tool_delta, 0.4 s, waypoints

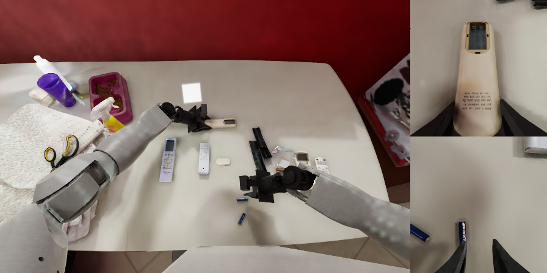R 147 744 141, -54 84 0, 0 0 100, 26. L 14 798 448, 82 57 7, 5 5 -100, 44. Base. Head 0 65. Camera 810, 0 90 43, 100 0 0

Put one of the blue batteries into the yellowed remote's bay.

R483472509501503500499 L498501500500498499456 B500500500 E500500
